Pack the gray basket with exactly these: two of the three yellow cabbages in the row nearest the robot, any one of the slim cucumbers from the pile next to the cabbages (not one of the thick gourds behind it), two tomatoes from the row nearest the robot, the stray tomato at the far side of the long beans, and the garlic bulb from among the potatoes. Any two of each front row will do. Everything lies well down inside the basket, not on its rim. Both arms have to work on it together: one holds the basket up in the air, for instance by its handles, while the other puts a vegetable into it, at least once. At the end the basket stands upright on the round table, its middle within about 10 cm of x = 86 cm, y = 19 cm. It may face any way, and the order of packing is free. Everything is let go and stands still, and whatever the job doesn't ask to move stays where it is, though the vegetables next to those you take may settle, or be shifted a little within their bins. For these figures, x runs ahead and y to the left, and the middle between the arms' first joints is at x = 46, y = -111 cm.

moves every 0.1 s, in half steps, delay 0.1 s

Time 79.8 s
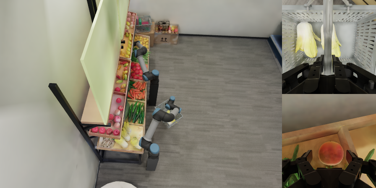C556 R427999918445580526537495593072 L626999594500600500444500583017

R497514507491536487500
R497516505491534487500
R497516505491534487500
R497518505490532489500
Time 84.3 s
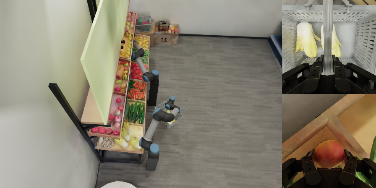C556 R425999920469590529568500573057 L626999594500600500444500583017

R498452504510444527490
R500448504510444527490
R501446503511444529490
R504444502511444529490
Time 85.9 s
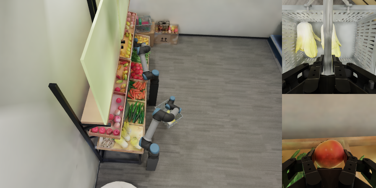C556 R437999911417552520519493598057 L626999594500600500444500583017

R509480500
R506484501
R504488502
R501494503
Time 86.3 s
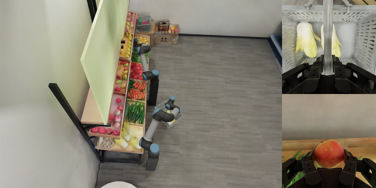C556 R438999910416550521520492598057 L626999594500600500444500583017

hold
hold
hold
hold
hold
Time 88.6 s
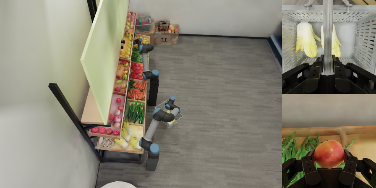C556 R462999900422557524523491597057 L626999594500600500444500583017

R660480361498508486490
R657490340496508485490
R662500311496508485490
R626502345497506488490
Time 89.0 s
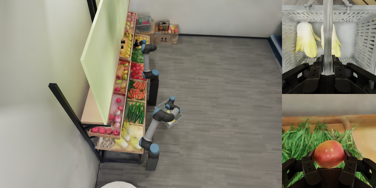C556 R482999883426562526526491596057 L626999594500600500444500583017

R620512329497506488490
R611520320497506488490
R605530306495506487490
R595536304494506489490
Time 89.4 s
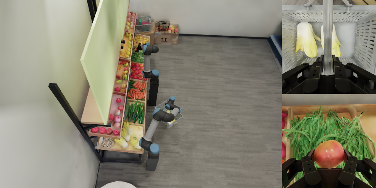C556 R497999862430567527528491596057 L626999594500600500444500583017

R580538317495504491490
R563536344495504491490
R544528384498502495490
R529518425
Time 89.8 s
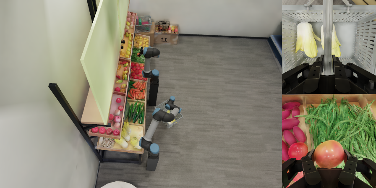C556 R507999840434570526529492595057 L626999594500600500444500583017

R516508457
R510502478
R507498490
R504498495
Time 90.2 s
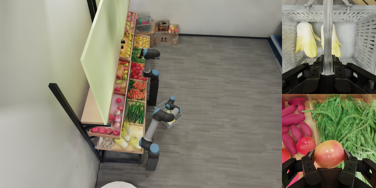C556 R510999833435571526529492595057 L626999594500600500444500583017

R504496500
R504496502
R502496501
hold
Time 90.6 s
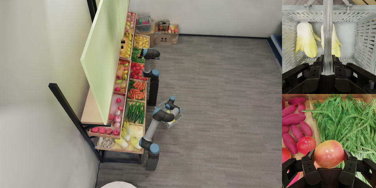C556 R510999832435571526529492595057 L626999594500600500444500583017

hold
hold
R491498491498498499490
R470490461498494495490
R440476416496486489490
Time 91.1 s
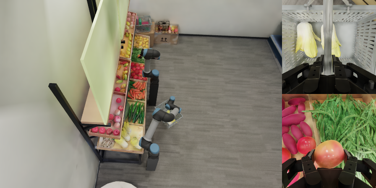C556 R510999832435571526529492595057 L626999594500600500444500583017

R410462358496476485490
R386452296497468479490
R406460323498472481490
R405458279499466478490
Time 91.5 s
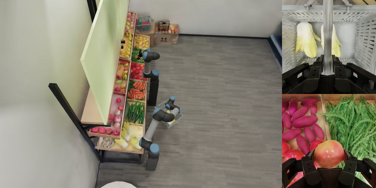C556 R501999818437575520521492597057 L626999594500600500444500583017

R418462238501460474490
R439472281501468478490
R455476240503462475490
R481484212507458472490
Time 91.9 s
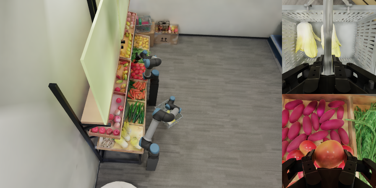C556 R490999791443581512506490599057 L626999594500600500444500583017

R493490267506466478490
R516498245509460476490
R545508240512458475490
R543510297509466480490
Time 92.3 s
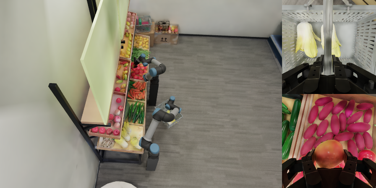C556 R489999760450586505489488599057 L626999594500600500444500583017

R564518294511466481490
R579524309513466482490
R589530321513466482490
R586530346512470484490
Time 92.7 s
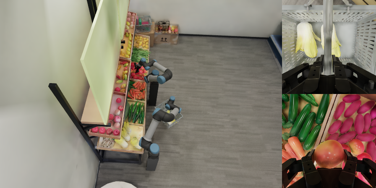C556 R495999735457590503474485595057 L626999594500600500444500583017

R572526386510476487490
R550520426508484493490
R530512459504490495490
R515508478503494499490
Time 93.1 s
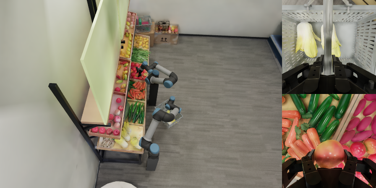C556 R504999719461592503463482591057 L626999594500600500444500583017

R508504488
R503502493
R502502496
hold
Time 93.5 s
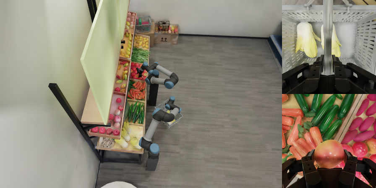C556 R506999718462592503462481590057 L626999594500600500444500583017

hold
R499500497
R494500490498496499490
R488502479498490499490
R481504465498482499490
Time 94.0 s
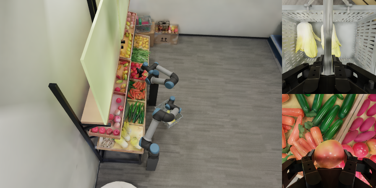C556 R506999717462592502461481590057 L626999594500600500444500583017

R474506448496476500490
R469510430496468500490
R465514410496460500490
R464520388494454499490
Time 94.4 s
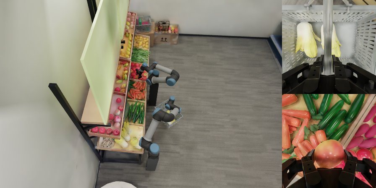C556 R503999711462592497452483586057 L626999594500600500444500583017

R468526366494446499490
R477534343492442498490
R487542321492436498490
R505550301492432498490
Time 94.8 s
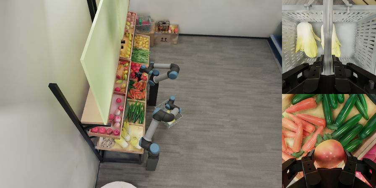C556 R499999696464593487435485574057 L626999594500600500444500583017

R526558285490428498490
R553568271491426496490
R583578263492424494490
R573562318494442495490
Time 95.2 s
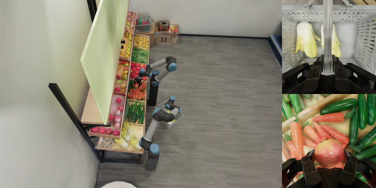C556 R502999671471592474415489552057 L626999594500600500444500583017

R599568319494440495490
R625574320494438495490
R661584313494432493490
R636570352496446494490
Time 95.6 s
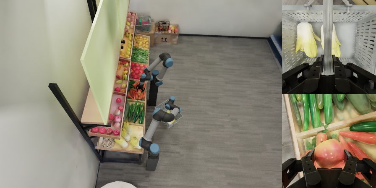C556 R513999647482592465404492528057 L626999594500600500444500583017

R664576358496444494490
R688582369496442494490
R719590378497436492490
R679572407498450495490
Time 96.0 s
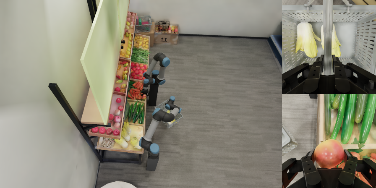C556 R533999629494592461400495504057 L626999594500600500444500583017

R696576422499448493490
R707578441499448493490
R724584455499446493490
R734586473499444493490
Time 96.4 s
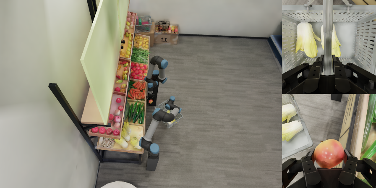C556 R558999619506592460402498481057 L626999594500600500444500583017

R730584491499446493490
R715578508501450494490
R691568521501456494490
R662558528501462494490
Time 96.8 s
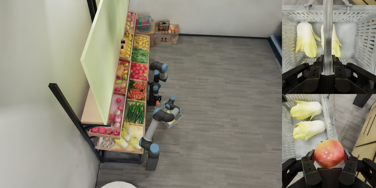C556 R585999617517591463409500459057 L626999594500600500444500583017

R629546527502470496490
R591534523502480496490
R557522516501488498490
R532514508501494498490
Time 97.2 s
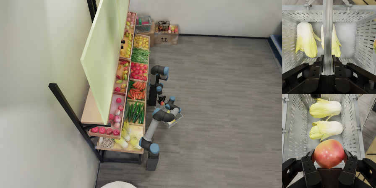C556 R602999620524591466415502447057 L626999594500600500444500583017

R514506502
R507504499
R504502497
hold
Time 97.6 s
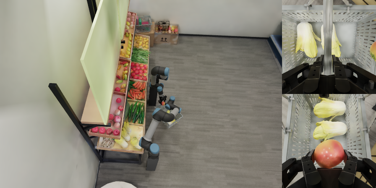C556 R605999621525591467416503445057 L626999594500600500444500583017

hold
hold
hold
hold
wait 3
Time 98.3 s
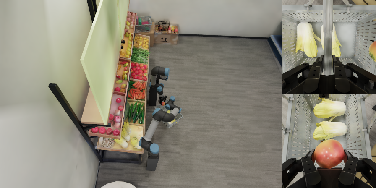C556 R605999621525591467416503445057 L626999594500600500444500583017

R503514499504500500490
R513552495517500497490
R528610493534502494490
R547672498553504492490
R564728510570506493490
R577762530580508495490
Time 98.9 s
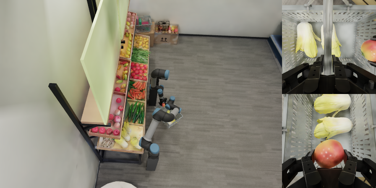C556 R608999620527594478416511447057 L626999594500600500444500583017

R562712532564506499490
R562710547563506503490
R555688557557504505490
R545656554548502505490
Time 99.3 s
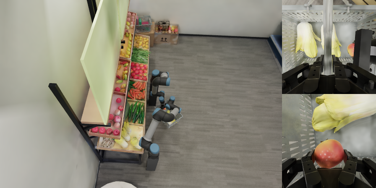C556 R616999622528596504415527455057 L626999594500600500444500583017

R532612544535502505490
R519570529521500503490
R509538518512500503490
R504518511
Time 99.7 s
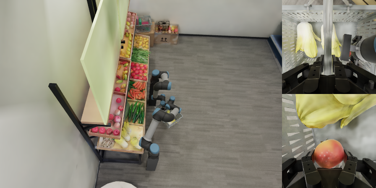C556 R621999627527594519414532460057 L626999594500600500444500583017

R501508507
R500504504
R500502504
hold
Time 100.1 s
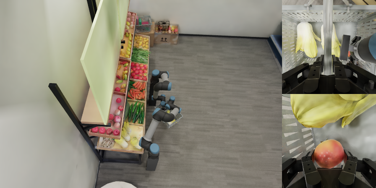C556 R621999628526594521414532461057 L626999594500600500444500583017

hold
R500500500500500500518
R500498500500500500518
R500498500500500500518
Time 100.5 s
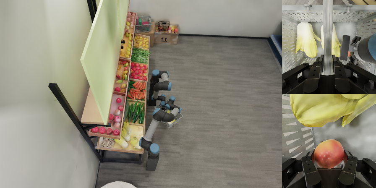C556 R621999629526594521414532461057 L626999594500600500444500583017

R500498500500500500518
R501498498498500499517
hold
hold
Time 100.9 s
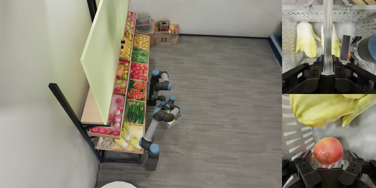C556 R621999629526594521414532461075 L626999594500600500444500583017

hold
hold
hold
hold
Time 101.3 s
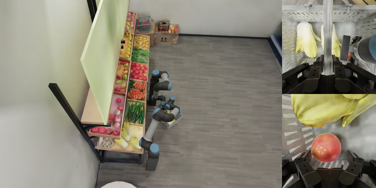C556 R621999629526594521414532461075 L626999594500600500444500583017

hold
hold
R491478496
R486456491
R474412485494500499500
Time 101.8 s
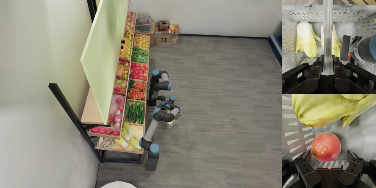C556 R621999628526594521414532461075 L626999594500600500444500583017

R463376480487498499500
R454348480471496500500
R448330480458494500500
R446322483449494500500
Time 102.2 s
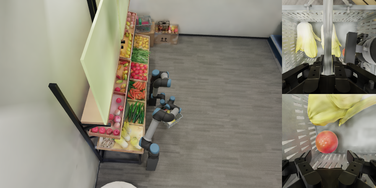C556 R617999626527595516414531458075 L626999594500600500444500583017

R458362487458494500500
R457360488455494501500
R454358489453496500500
R450342490451496501500
